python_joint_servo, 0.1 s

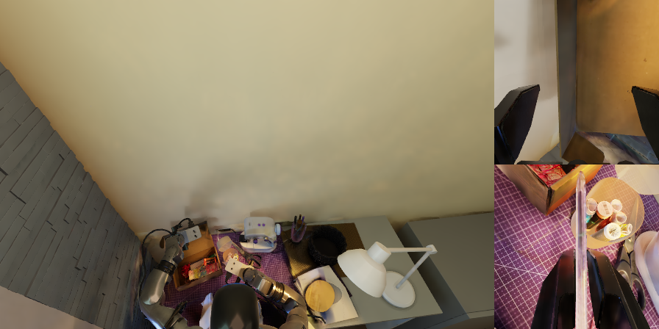R joints -50 -18 38 -24 21 81 8, 290 29 92, 48 48 -74, 85 -45 26, 8. L joints -94 70 -81 18 -20 34 -38, 416 256 173, 61 5 -79, -75 -28 -60, 72. Camera -88 -34 1122, 69 0 -72, -3 -100 -3
right.servo_j([-0.878, -0.314, 0.670, -0.422, 0.359, 1.406, 0.143])
right.gripper.move(0.008)
left.servo_j([-1.640, 1.230, -1.421, 0.308, -0.343, 0.592, -0.666])
left.gripper.move(0.072)

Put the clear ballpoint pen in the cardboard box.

right.servo_j([-0.924, -0.264, 0.718, -0.353, 0.342, 1.376, 0.136])
right.gripper.move(0.000)
left.servo_j([-1.645, 1.224, -1.426, 0.318, -0.331, 0.585, -0.670])
left.gripper.move(0.073)
